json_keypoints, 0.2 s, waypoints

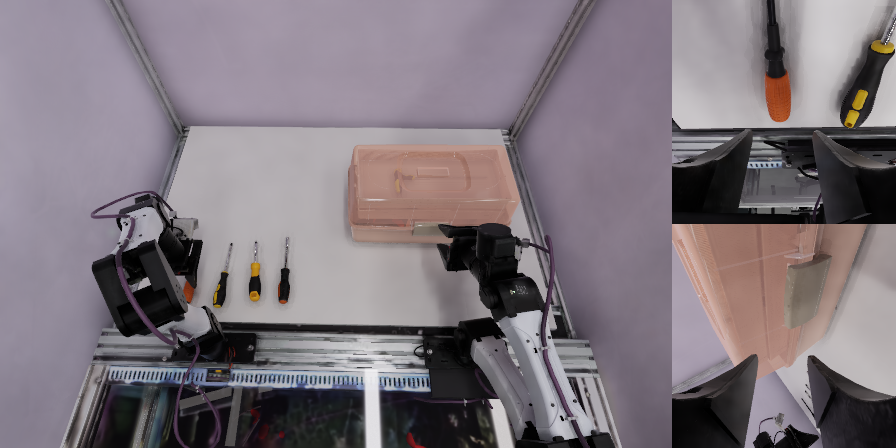R 224 -241 193, 81 6 -58, -58 -5 -82, 46. L 151 404 68, -2 -2 -100, 0 -100 2, 57. Camera -205 -8 944, 52 2 -85, 3 -100 -1
{"right": {"points": [126.7, -248.7, 262.1, 243.3, -239.4, 219.7, 205.4, -243.0, 165.8]}, "left": {"points": [153.3, 406.5, 188.3, 150.7, 365.6, 69.1, 150.5, 442.7, 67.6]}}

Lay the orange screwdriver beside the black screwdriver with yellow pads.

{"right": {"points": [126.8, -248.7, 262.1, 243.4, -239.4, 219.7, 205.3, -243.1, 165.7]}, "left": {"points": [154.5, 408.2, 193.6, 153.0, 367.4, 74.1, 152.5, 445.5, 73.0]}}
